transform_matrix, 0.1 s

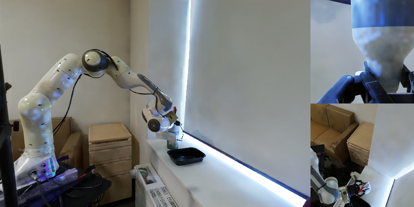R 637 -455 245, 98 3 -17, -3 100 0, 44. Camera -383 -814 522, 89 44 -13, 45 -89 2
matrix: -0.174 -0.033 0.984 0.637 -0.003 0.999 0.033 -0.455 -0.985 0.003 -0.174 0.245; gripper: 0.044

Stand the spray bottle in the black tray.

matrix: -0.174 -0.034 0.984 0.637 -0.003 0.999 0.033 -0.455 -0.985 0.003 -0.174 0.248; gripper: 0.005
